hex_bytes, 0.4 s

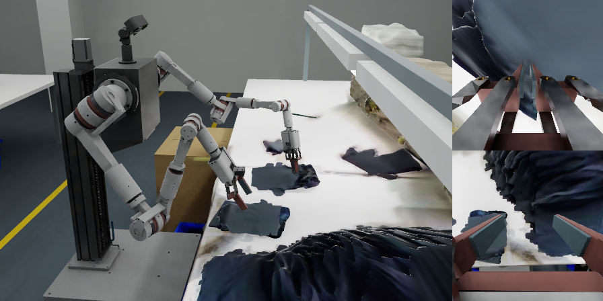R 68 653 1314, 52 85 3, -22 17 -96, 77. L 329 829 2004, 17 97 -17, -63 24 74, 9. Camera 872, 0 34 94, 100 0 0

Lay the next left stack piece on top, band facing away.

80080080080080080001480D80D7C07458357FAFFF
